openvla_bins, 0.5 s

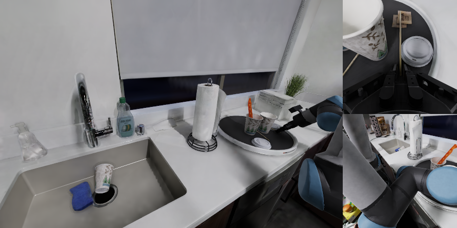R 672 101 849, -32 53 78, 86 -17 47, 15. Camera 455, 4 -91 -41

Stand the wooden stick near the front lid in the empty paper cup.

128 128 129 128 128 128 0
